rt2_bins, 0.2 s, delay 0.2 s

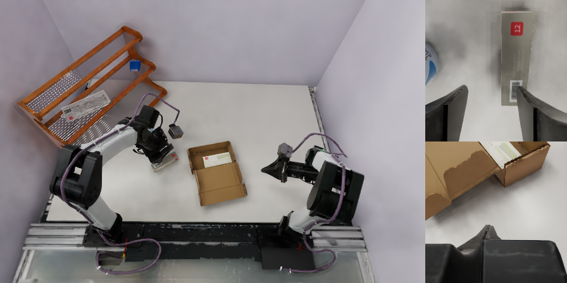R 233 -237 86, 30 91 -29, 95 -31 0, 0. L 304 181 54, 23 -32 -92, -84 -55 -2, 55. Camera -184 1 969, 52 -4 -85, 0 -100 5

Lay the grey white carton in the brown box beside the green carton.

0 128 128 128 128 128 128 255 128 128 128 128 128 128 97
